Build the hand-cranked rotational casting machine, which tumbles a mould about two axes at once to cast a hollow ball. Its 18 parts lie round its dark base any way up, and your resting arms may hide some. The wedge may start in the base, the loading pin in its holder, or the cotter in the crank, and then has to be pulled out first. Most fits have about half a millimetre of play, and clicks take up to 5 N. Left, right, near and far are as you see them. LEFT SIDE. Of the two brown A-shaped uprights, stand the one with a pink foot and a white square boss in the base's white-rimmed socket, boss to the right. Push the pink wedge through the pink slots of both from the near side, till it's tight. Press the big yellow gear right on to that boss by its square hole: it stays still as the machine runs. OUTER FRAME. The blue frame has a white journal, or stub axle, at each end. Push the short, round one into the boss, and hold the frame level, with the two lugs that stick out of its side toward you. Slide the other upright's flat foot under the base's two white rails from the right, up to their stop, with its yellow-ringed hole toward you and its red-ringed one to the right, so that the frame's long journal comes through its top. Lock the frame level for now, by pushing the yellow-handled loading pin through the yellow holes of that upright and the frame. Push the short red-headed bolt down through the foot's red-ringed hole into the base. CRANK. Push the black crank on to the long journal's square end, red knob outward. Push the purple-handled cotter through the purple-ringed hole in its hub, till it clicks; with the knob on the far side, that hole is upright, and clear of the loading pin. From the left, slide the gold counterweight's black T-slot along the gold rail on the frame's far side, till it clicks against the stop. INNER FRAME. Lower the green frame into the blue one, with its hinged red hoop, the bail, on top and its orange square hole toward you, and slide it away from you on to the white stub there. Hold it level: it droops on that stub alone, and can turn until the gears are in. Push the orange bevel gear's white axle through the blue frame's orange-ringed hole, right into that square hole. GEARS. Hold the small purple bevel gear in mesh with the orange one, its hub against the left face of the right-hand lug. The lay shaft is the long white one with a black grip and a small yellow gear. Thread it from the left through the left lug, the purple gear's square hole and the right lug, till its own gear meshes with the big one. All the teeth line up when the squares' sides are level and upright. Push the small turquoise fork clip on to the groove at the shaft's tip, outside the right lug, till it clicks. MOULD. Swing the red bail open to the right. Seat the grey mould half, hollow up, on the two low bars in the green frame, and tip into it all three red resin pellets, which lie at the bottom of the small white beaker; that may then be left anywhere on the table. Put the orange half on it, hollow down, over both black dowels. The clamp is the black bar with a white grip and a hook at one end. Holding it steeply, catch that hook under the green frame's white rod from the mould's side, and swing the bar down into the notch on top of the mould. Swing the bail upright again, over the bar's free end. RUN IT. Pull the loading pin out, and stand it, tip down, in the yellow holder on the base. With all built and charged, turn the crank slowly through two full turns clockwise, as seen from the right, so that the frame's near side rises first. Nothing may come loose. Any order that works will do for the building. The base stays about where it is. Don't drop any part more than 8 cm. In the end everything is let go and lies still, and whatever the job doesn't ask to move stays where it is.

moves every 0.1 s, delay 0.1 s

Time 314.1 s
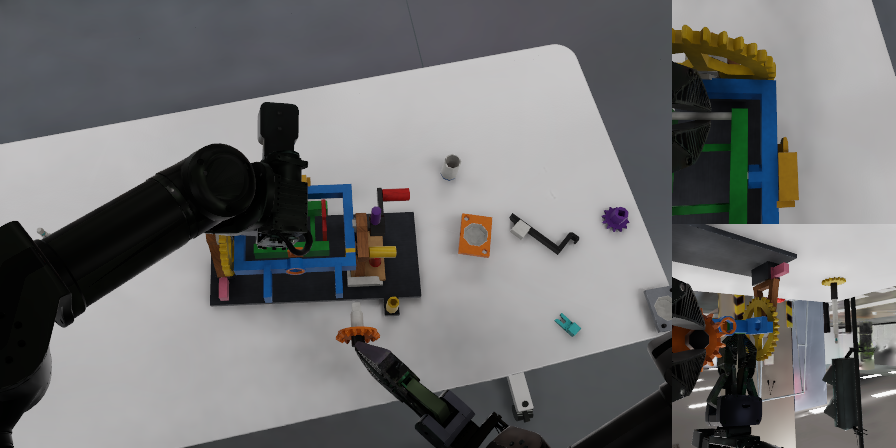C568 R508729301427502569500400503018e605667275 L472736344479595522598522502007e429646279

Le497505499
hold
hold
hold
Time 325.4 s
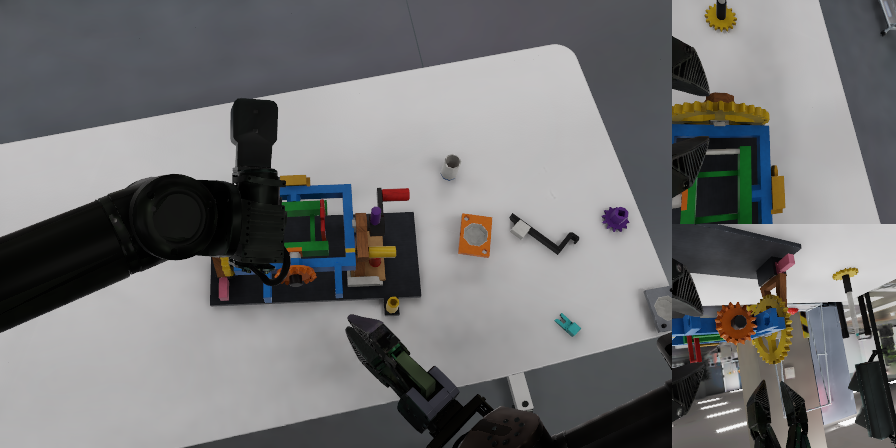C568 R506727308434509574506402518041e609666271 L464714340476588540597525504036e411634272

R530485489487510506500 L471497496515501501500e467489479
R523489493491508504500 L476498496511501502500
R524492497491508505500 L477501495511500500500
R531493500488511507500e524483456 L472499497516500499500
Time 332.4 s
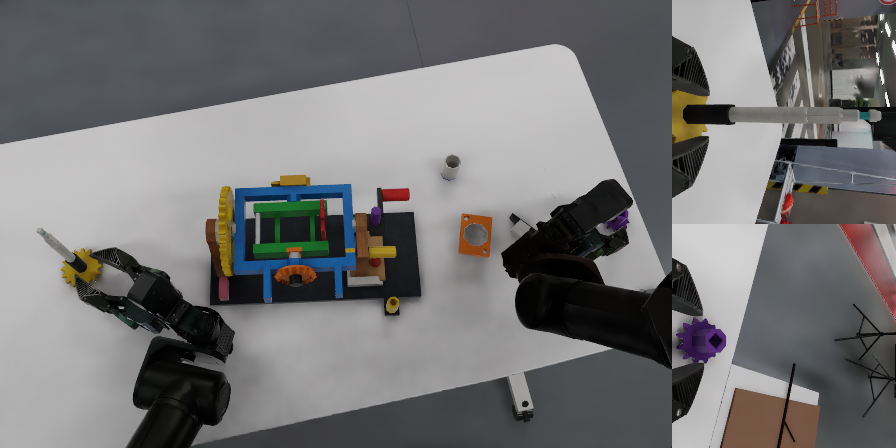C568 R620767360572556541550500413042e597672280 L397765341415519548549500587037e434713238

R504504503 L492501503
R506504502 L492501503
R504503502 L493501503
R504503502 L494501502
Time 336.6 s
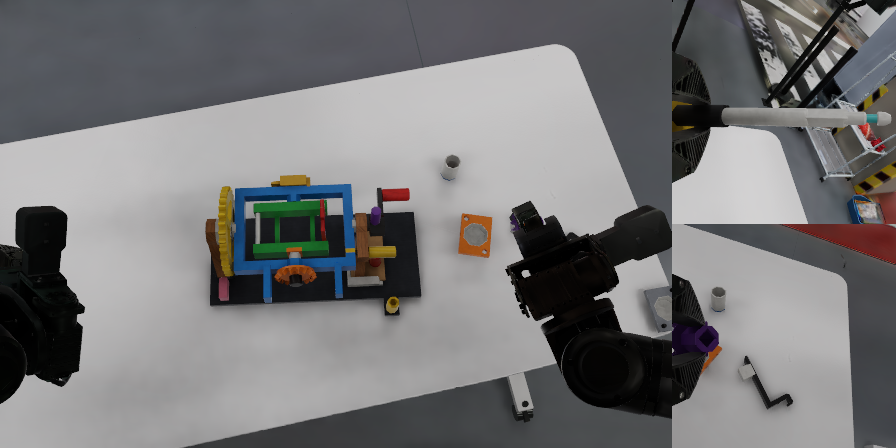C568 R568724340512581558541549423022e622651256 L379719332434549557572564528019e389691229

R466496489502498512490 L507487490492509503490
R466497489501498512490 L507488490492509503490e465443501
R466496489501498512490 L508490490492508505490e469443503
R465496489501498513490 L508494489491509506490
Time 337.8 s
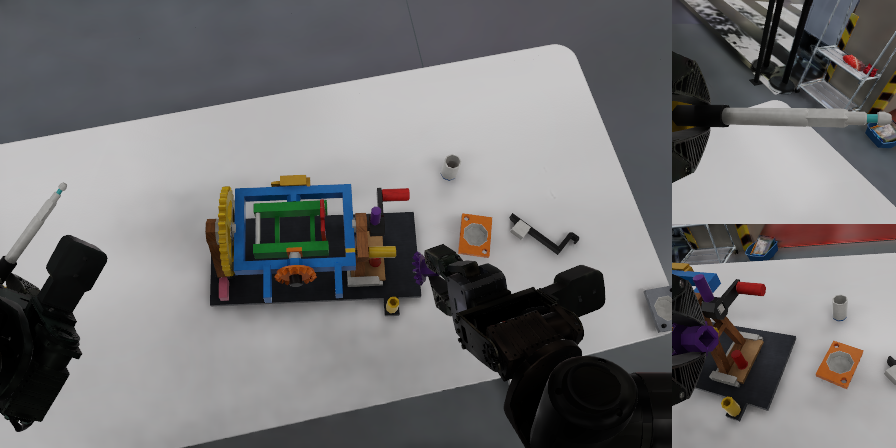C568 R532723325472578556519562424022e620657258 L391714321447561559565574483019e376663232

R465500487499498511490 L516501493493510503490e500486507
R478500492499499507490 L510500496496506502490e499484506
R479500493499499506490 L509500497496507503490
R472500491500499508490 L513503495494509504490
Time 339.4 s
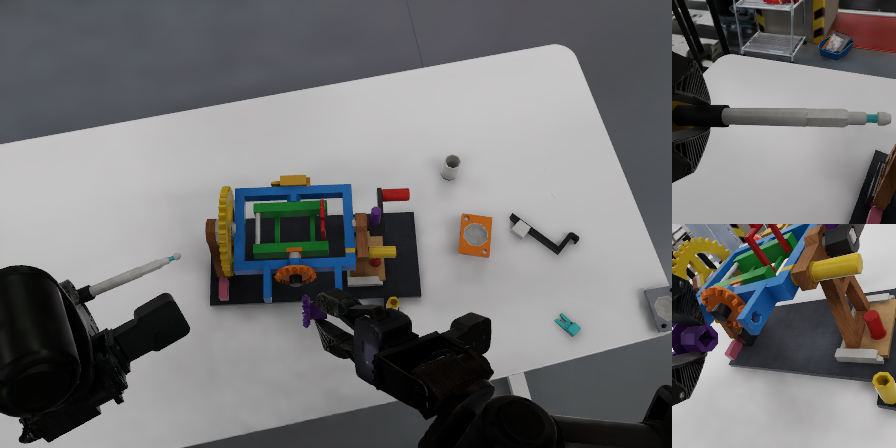C568 R493733313442566548503560420022e605693251 L415723315468574559531567433019e381650246

R503503506 L532514500494517506490
R501498503 L522510499496511503490
R501498503 L518511501497509502490
R501499503 L518513504497508503490e513487514
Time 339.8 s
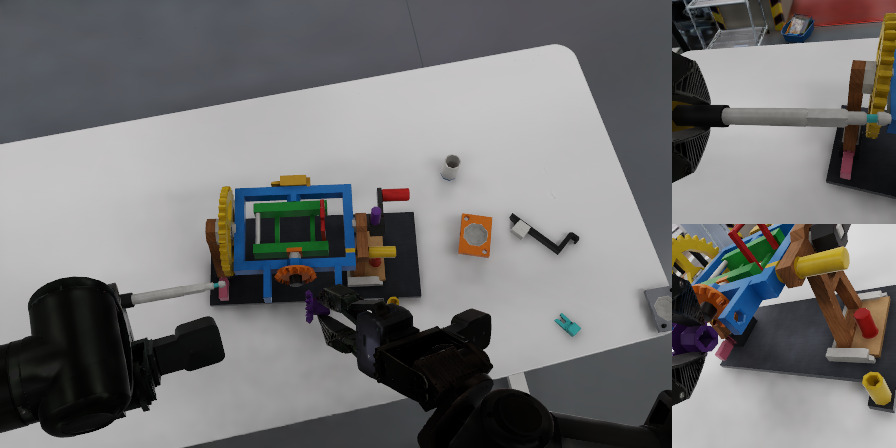C568 R494735315443566548502560420022e605694250 L426728315475577559514563424019e386646253

R501499502 L519514502497508503490e516483516
R501499502 L511509504498506503490
R501499502 L508507504499505502490
Re498504496 L506505502499503501490
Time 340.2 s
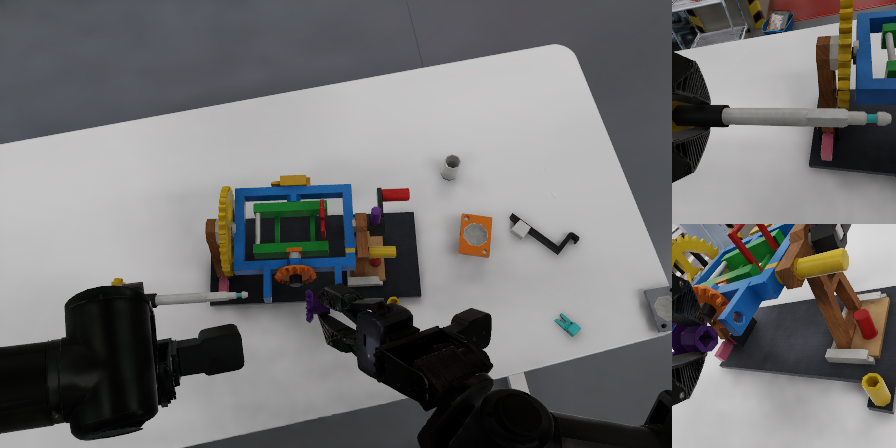C568 R494735315443566548502560420022e605694250 L432732317479578558504560420019e391642259

Re498504496 L503504502e509484506
R499501499 L503504505e510481507
L499503507
L500505505
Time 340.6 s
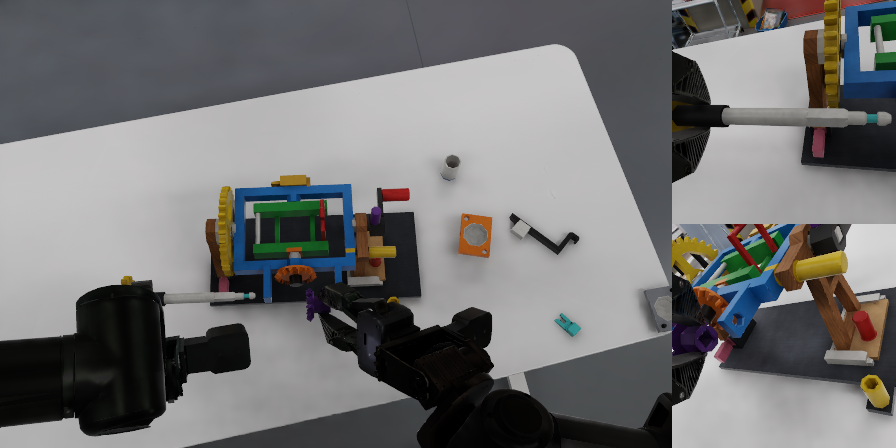C568 R494735316443566548502560420022e604695249 L434734318480579558503560420019e394638261

L502505505
L503506505e510488507
L502504503e510485506
L497499503
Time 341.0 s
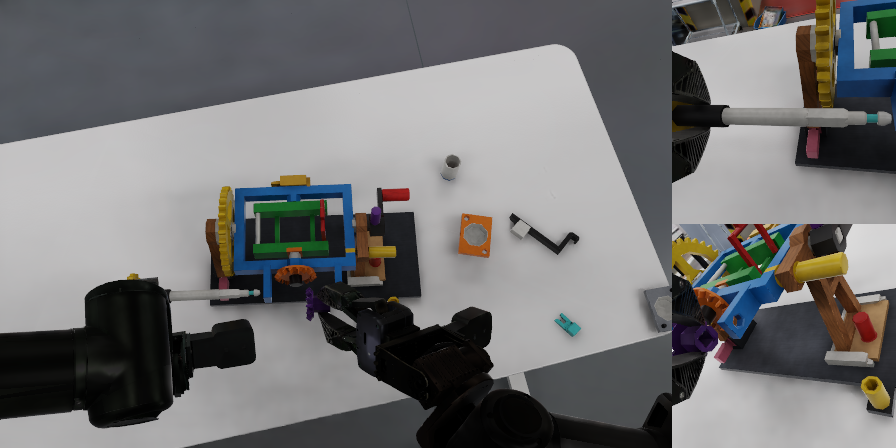C568 R494735316443566549502560420022e604695249 L435737320480579558503559420019e396636263

L498499501
hold
hold
R501501502 L503501500503500500490
R502503504502500500490 L506502500505500500490
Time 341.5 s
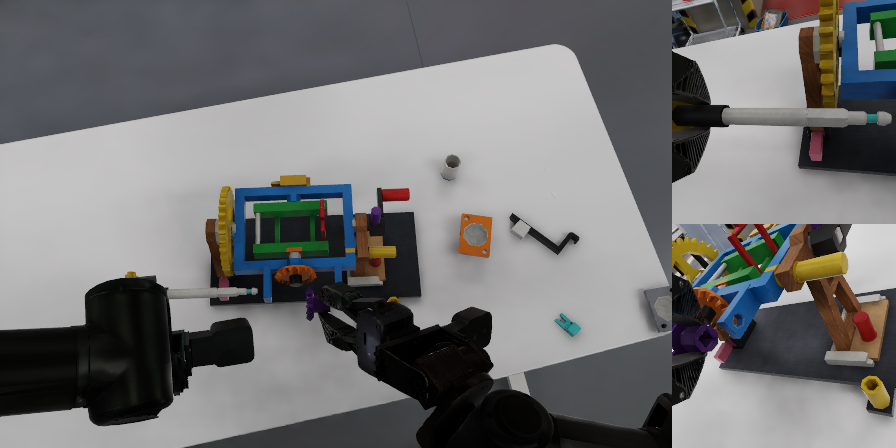C568 R494735316443566548502560420022e604695249 L435736320479578559502561421019e397634264

R503503503 L506504498
R503503502 L506502499e508495505
R503502503501500501490 L507500500e510492506
R503502504502500501490 L506499501
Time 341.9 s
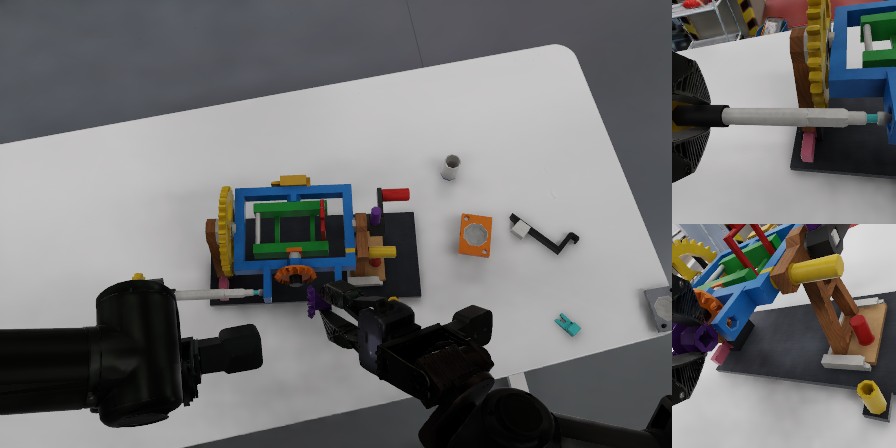C568 R494736317442565550502562422022e605695248 L437737320480576561503563422019e399636265

R504503503 L505500501
R502501503 L506500501
R501500503 L508500500
R501500503 L509500500e510495506
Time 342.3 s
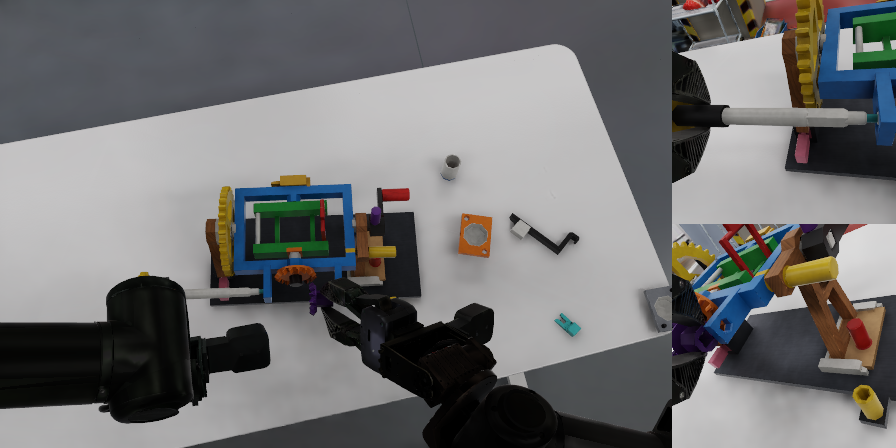C568 R495736318442564550502563422022e606694247 L439737320479576561502563422019e402634267

R501500503 L507500500e510494505
R501500503 L505499502
R501499503 L506500501
R501499503 L508500500
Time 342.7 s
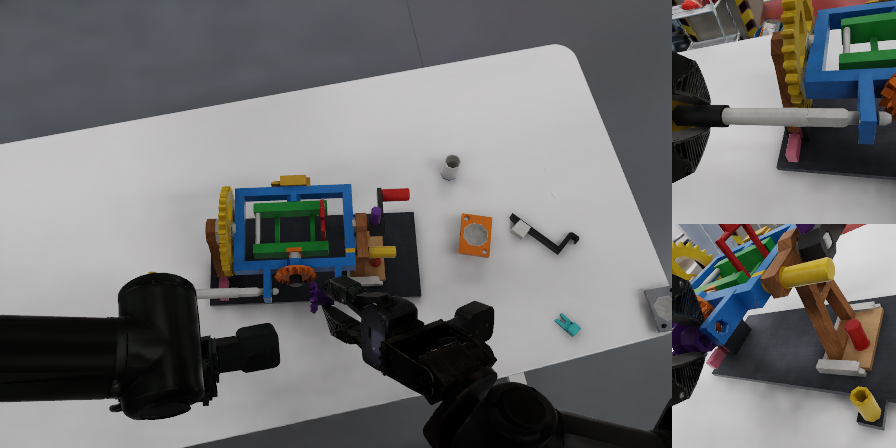C568 R495737319442564550502563422022e606694247 L442737320479576561502563422019e405633269

R501499503e499503496 L508500500
R501500503e499503496 L508500501
L508500500
R500500501 L508501500
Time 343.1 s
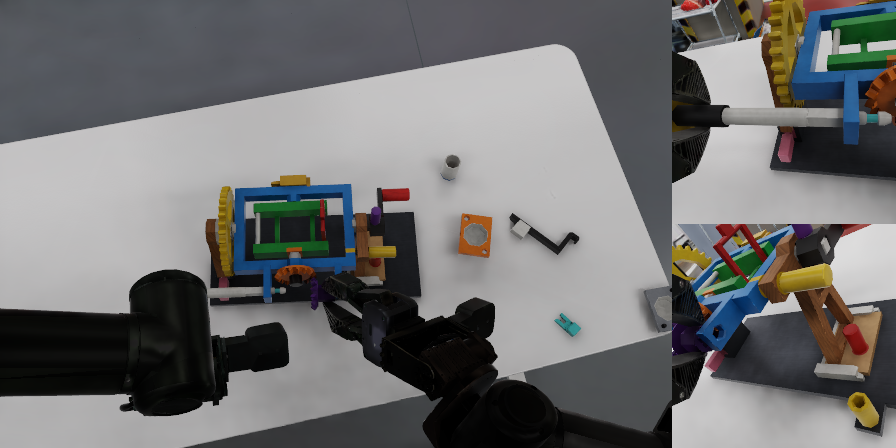C568 R496736320442564551502563422022e605695247 L445737320479576561502563422019e407633270

R500500501 L508501500
R500500502 L508500500
R500500502 L508500500e509497504
R500499502 L509500501e509497504
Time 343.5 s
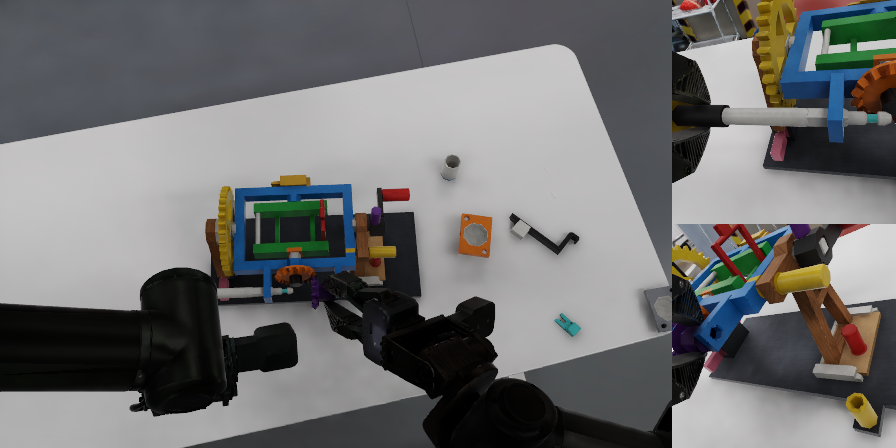C568 R496737321442564551502563422022e605695247 L448737320479576561502563422019e410634272

R500499502 L507499501
R500499503 L504500501
R500499504 L502500500
R500499503
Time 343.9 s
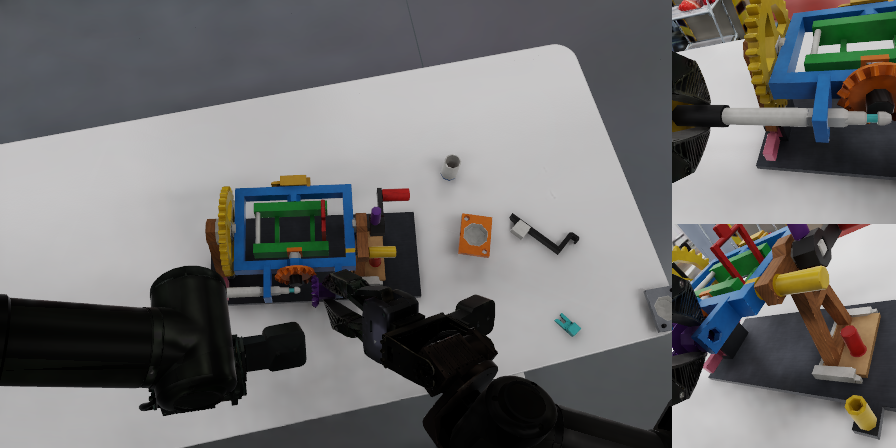C568 R496737321442564551502563422022e605695247 L450737320479576561502563422019e412633273

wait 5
L502500500
L503500500
L503500500
L503500500
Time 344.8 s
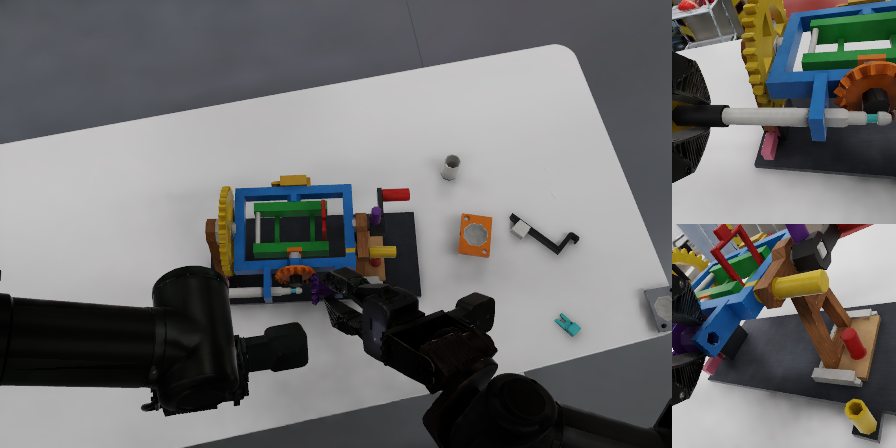C568 R496737322442564551502563422022e605695247 L450737320479576561502563422019e412633273

L503500501
L503500501
L503500501
L503500500
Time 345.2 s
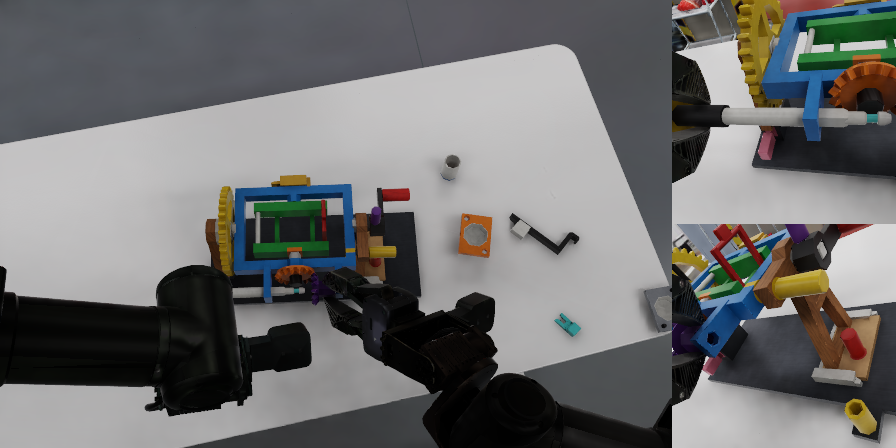C568 R496737322442564551502563422022e605695247 L451737320479576561502563422019e413633273

L503500501
L503500501
L506500500
L507500500
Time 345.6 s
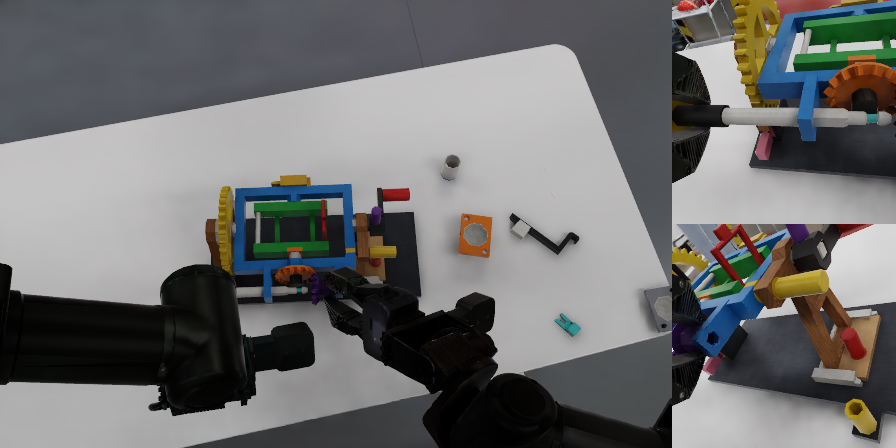C568 R496737322442564551502563422022e605695247 L453737320479576561502563422019e414633274

L507500500
L505500501500498500490
L504500501
L504500501e501506501
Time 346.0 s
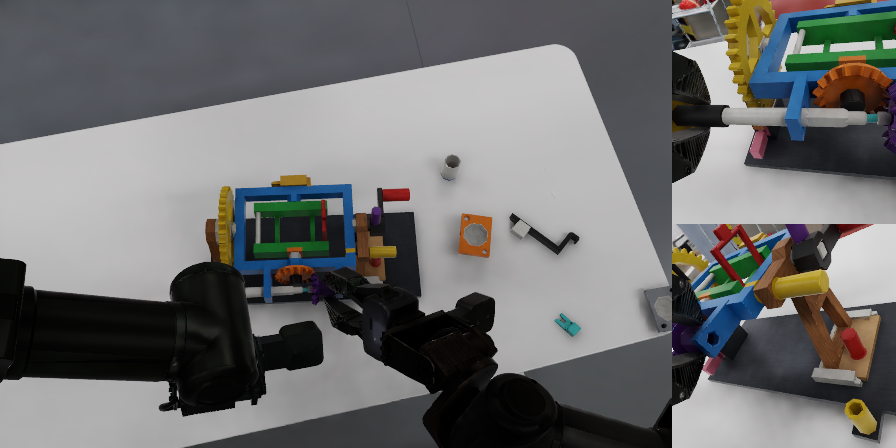C568 R496737322442564551502563422022e605695247 L455737320478576561503563422019e417634275

L503500501e500507501
L503500501
L502500501
L504499502
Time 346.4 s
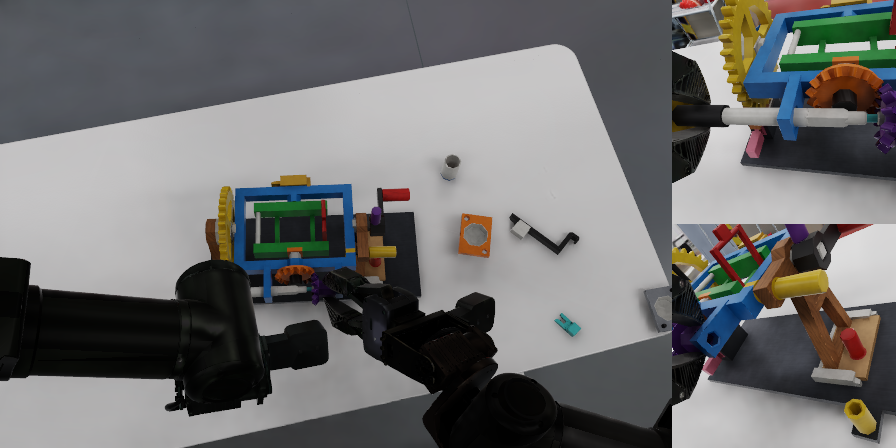C568 R496737322442564551502563422022e605695247 L456737320478576561504563422019e417635275

L506499501
L507499501
L507500502
L507500502
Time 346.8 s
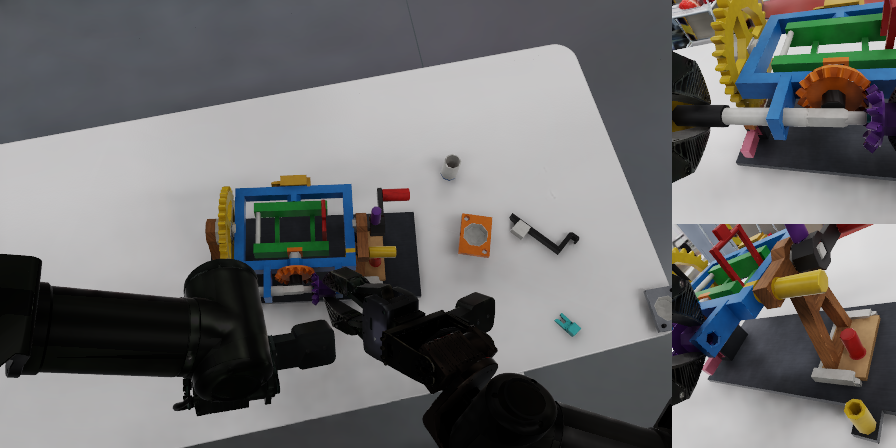C568 R496737322442564551502563422022e605695247 L458737320478576561503563422019e419635276

L506500501
L505500501e501506501
L504500501e500506501
L503500501
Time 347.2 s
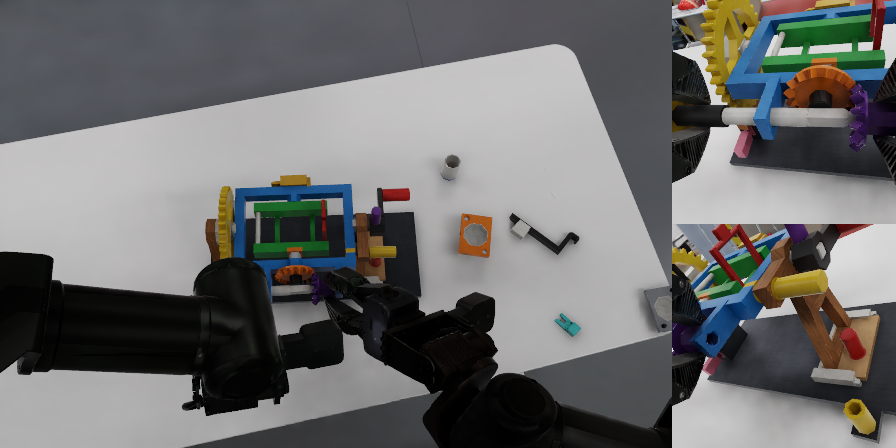C568 R496737322442564551502563422022e605695247 L461737321478576561503563422019e421636277

L502499501
L502499501
L502500501
L502500501
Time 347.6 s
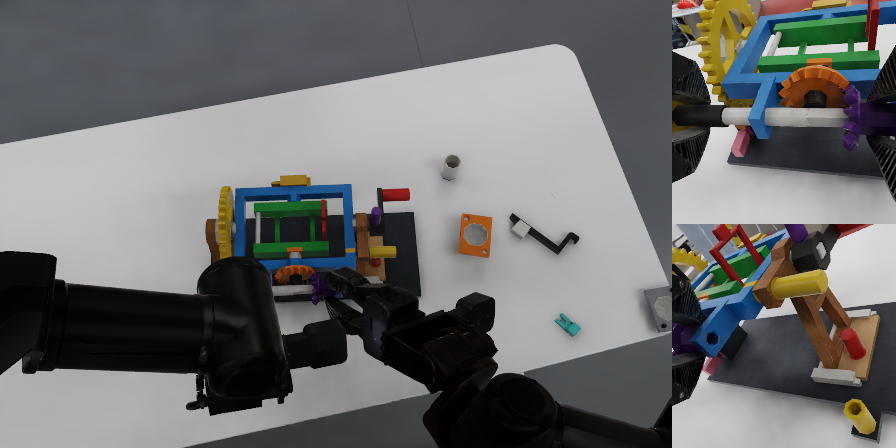C568 R496737322442564551502563422022e605695247 L462737321478576561504563422019e422637277

L503500501
L503500501
L503500501501501500490
L503500501
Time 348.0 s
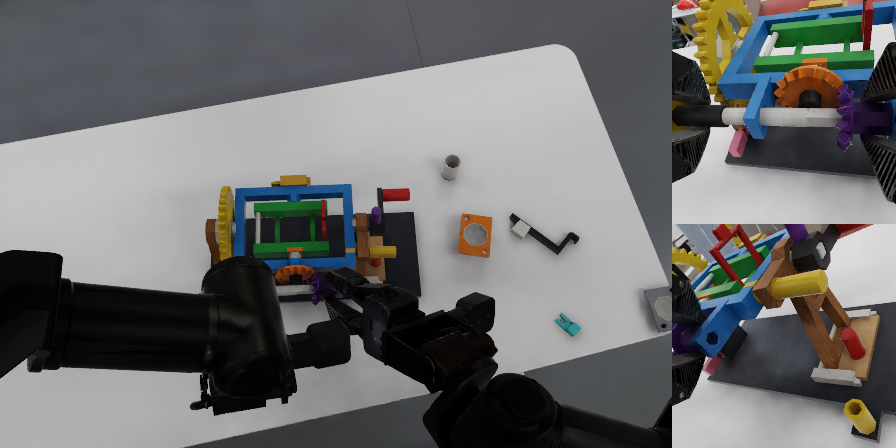C568 R496737322442564551502563422022e605695247 L463737321478576561503563422019e423637277

L503500501500501499490
L503500501
L504499501
L503499501
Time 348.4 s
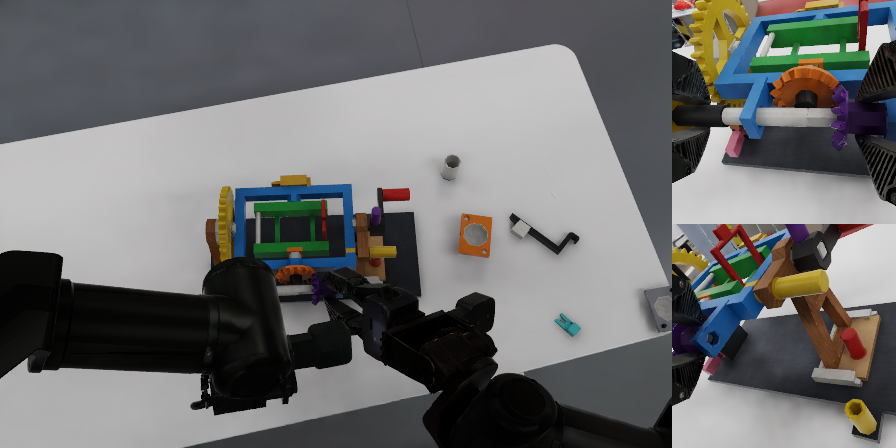C568 R496737322442564551502563422022e605695247 L463737321479576561503563423019e423637277

L502499501
hold
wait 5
R500500500500500500515
R500500500500500500515
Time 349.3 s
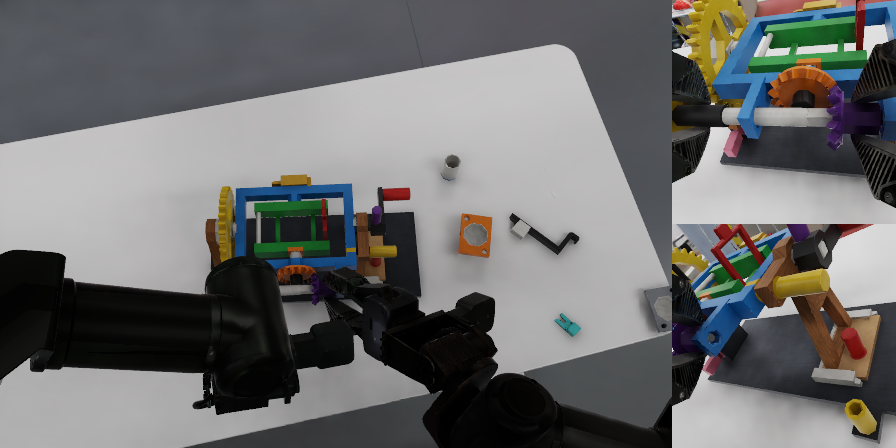C568 R496737322442564551502563422022e605695247 L464737321480576561503563422019e423637278

R500500500500500500513
R500500500500500500506
hold
hold
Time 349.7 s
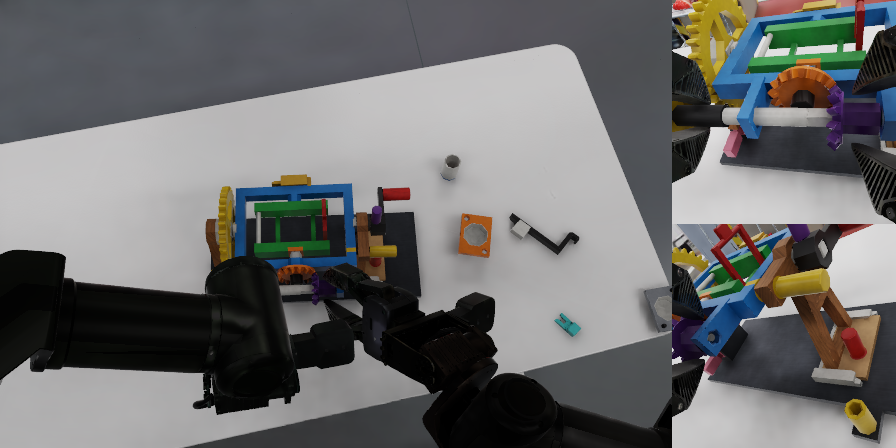C568 R496737322442564551502563422035e605695247 L464737321480576561503563422019e423637278

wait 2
R501498498
R503496497
R505496496
R506497496
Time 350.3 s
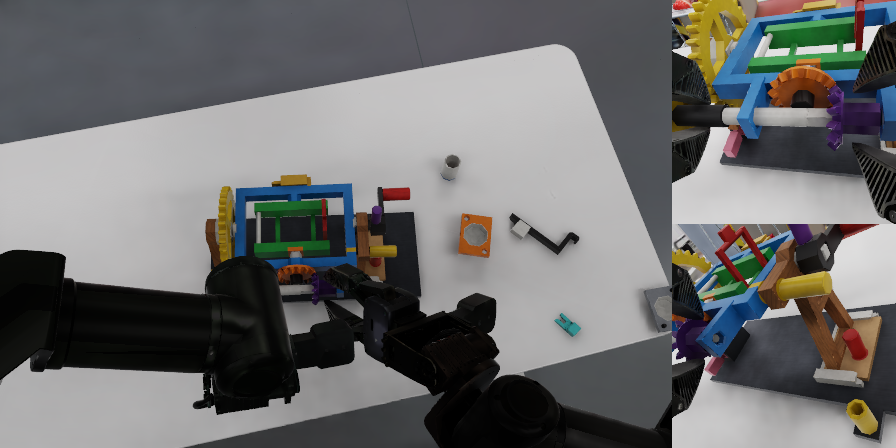C568 R496735321442564551502563422035e606694247 L464737321480576561503563422019e423637278

R507494494
R509491493
R512487489
R515485487e513491483
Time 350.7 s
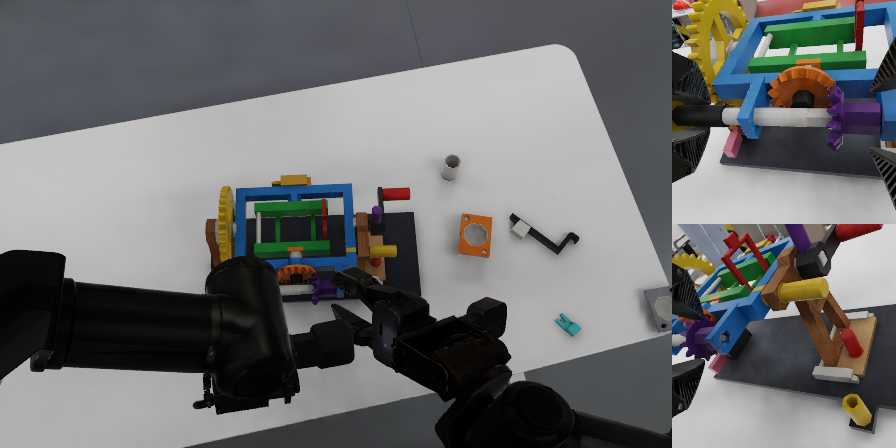C568 R499732319442564550502563422035e609692245 L464737321480576561503563422019e423637278

R513488490e509495484
R509492492
R504496496
R501499498
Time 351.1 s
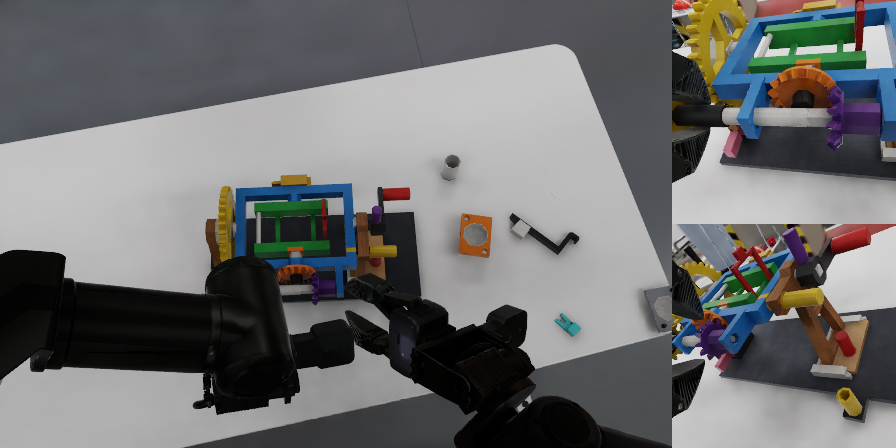C568 R503728315442564551501563423035e613689241 L464737321480576561503563422019e423637278

hold
hold
R515499499
R529497498
R538501499504497496500
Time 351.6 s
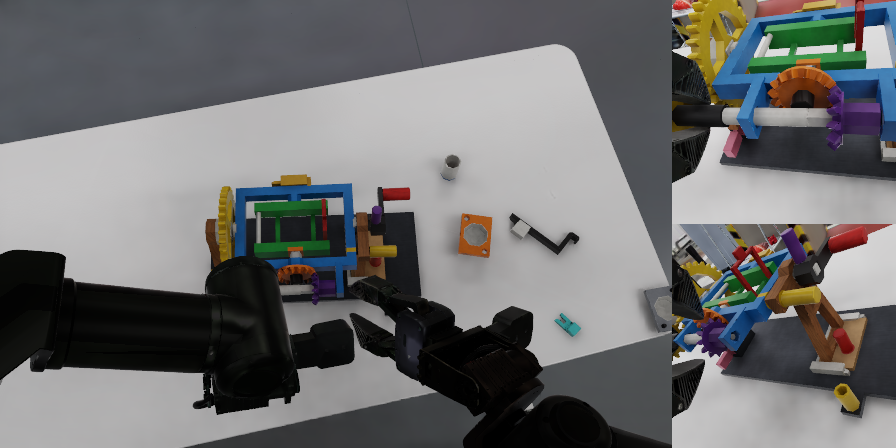C568 R507727314441564550501563422035e615686238 L464737321480576561503563422019e423637278

R539506497507494494500e522468464
R539511495507494493500e514476461
R540515494507494492500
R538516494509492491500
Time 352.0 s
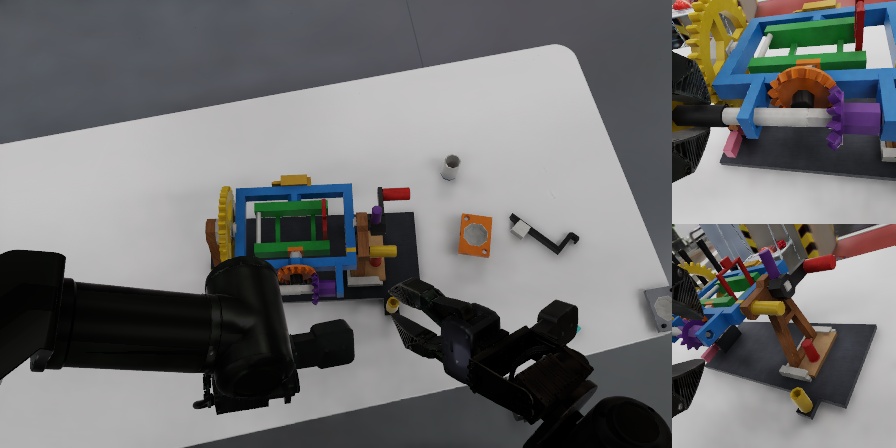C568 R520728314441562552512570430035e624673226 L464737321480576561503563422019e423637278

R528513496507494493500e503489476
R528514495507494493500e499496474
R530512495510491491500
R535515495511491490500
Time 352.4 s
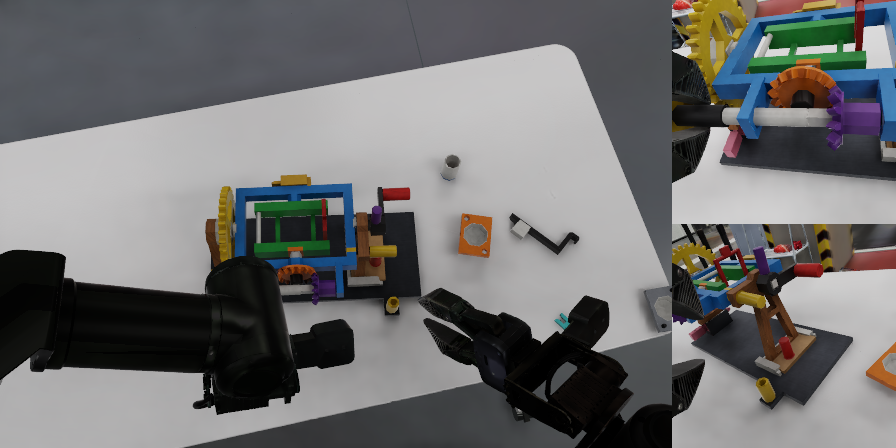C568 R532732312441561553528577443036e626667216 L464737321480576561503563422019e423637278

R533513495512491490500
R532513495512490489500
R531513495511490489500
R531512496511491490500e497498485
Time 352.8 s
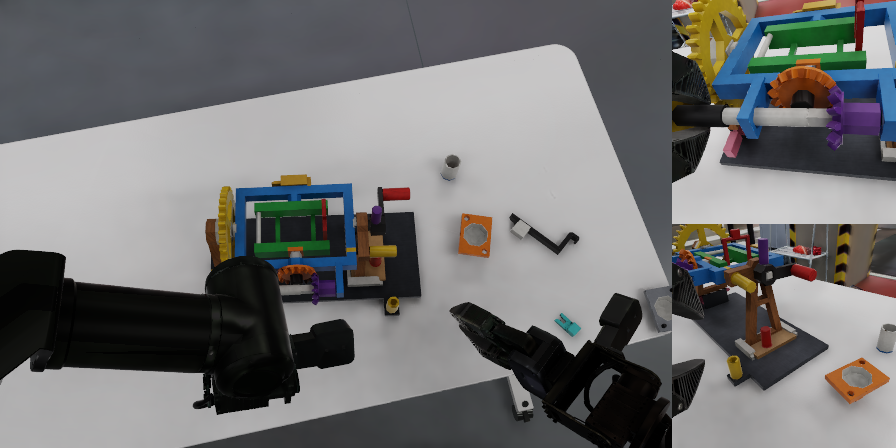C568 R544737310441559555547580464036e626663209 L464737321480576561503563422019e423637278

R529511496512491490500e496500485
R529511496512491490500
R528511495512490489500
R528511495512491489500
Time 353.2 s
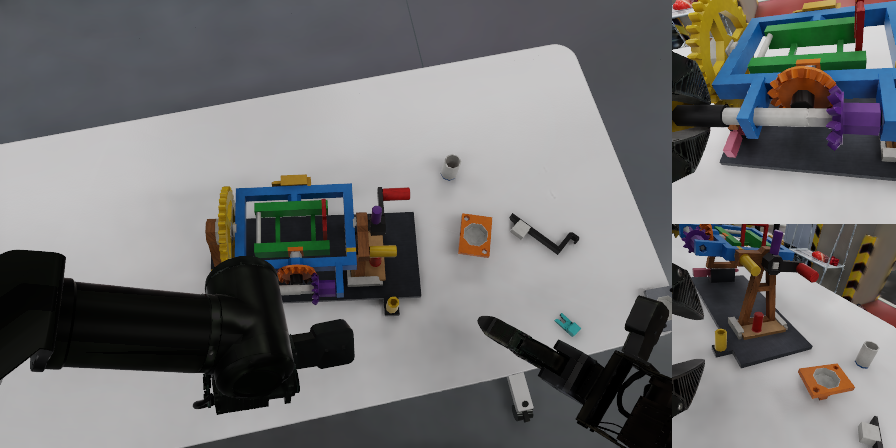C568 R555741309441557557563577488036e625662204 L464737321480576561503563422019e423637278

R527510495511491489500
R527511495511491489500
R527511495512491489500
R527511495512491490500
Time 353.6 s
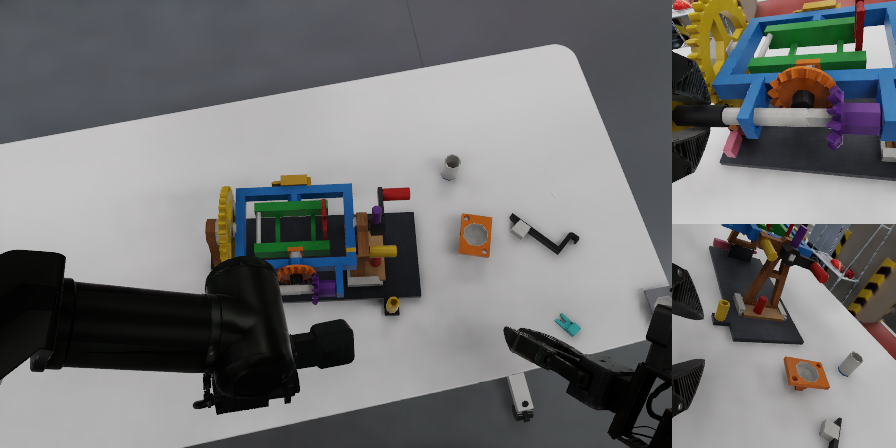C568 R565745307441555559574566512036e625661201 L464737321480576561503563422019e423637278

R527511494511491490500
R528512494511491489500e495505490
R528513494511491489500e494507490
R529511496512492489500
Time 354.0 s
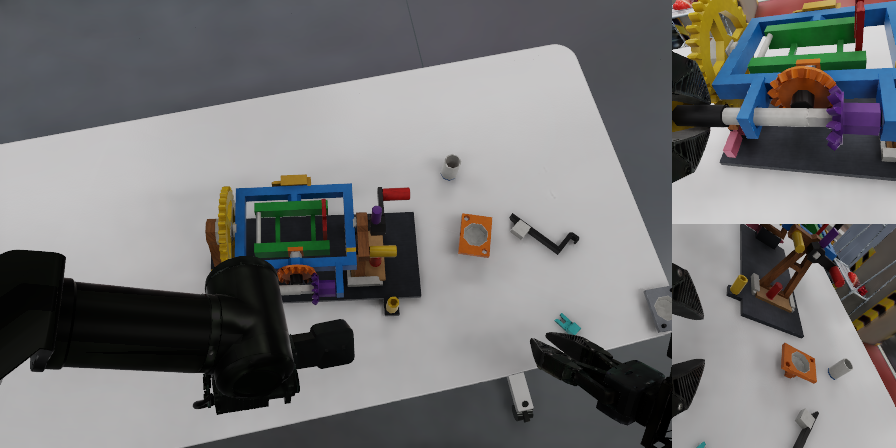C568 R576749305441554560580550534036e623661198 L464737321480576561503563422019e423637278

R530511496512492489500
R531513494512492489500
R532514494512492489500
R533515494511492489500
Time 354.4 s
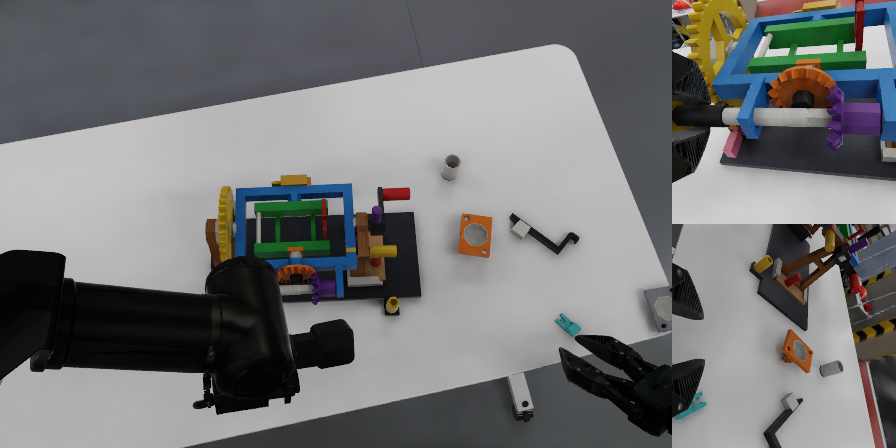C568 R588753304441552562580528552036e622664196 L464737321480576561503563422019e423637278

R534515495511493489500
R524511497507496493500
R520511498505497495500
R519510500506496494500
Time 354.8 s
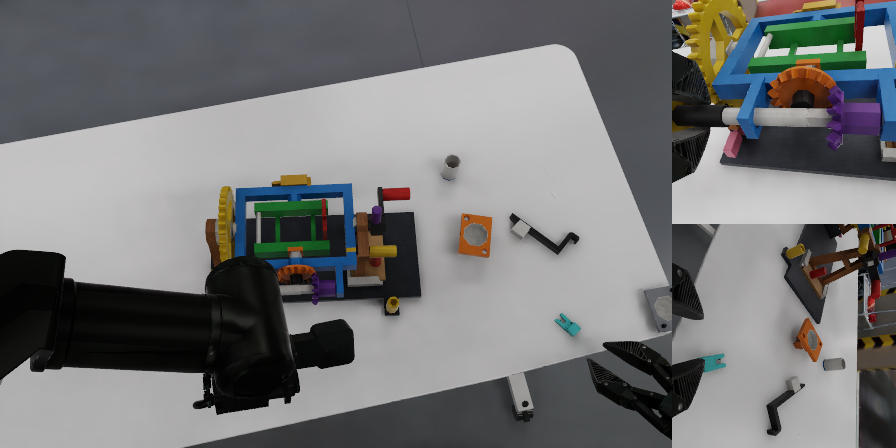C568 R599758302442550564577510563036e620670197 L464737321480576561503563422019e423637278

R520512500505497495500
R515510500504497496500
R512507501504498497500
R504505503e495511502
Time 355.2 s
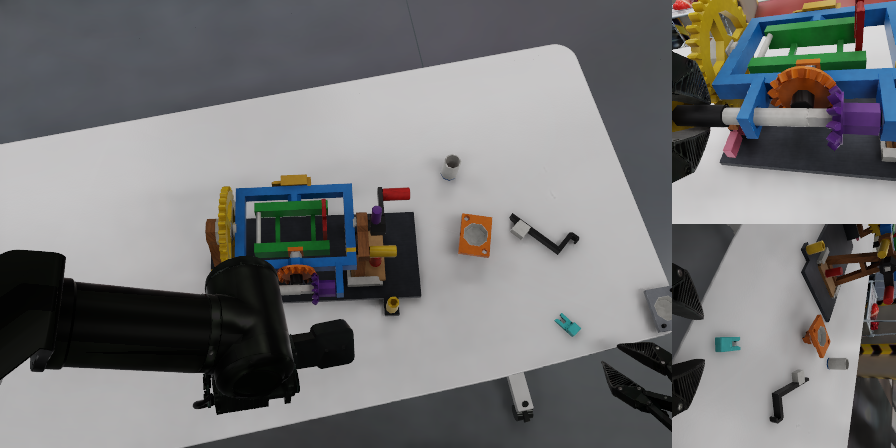C568 R606761302442550564574501567036e619675200 L464737321480576561503563422019e423637278

R498505505
R496504506
R496504505
R496505505
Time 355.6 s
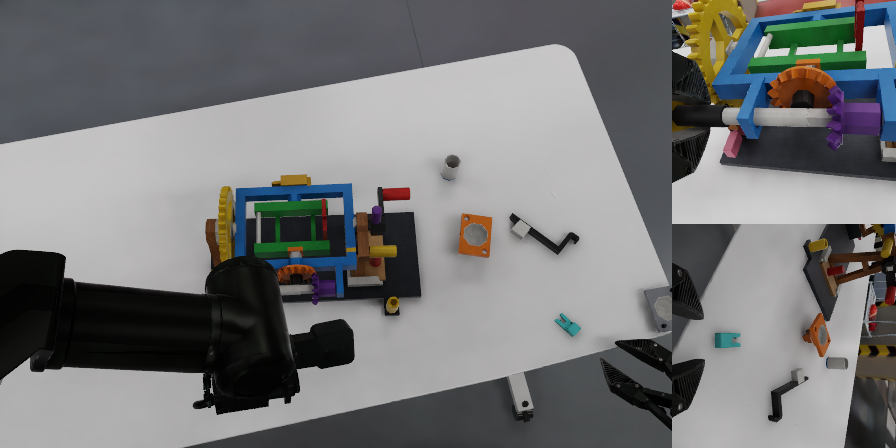C568 R605763304442549565574499567036e618678201 L464737321480576561503563422019e423637278

R496504505
R498503503
R499502501
hold
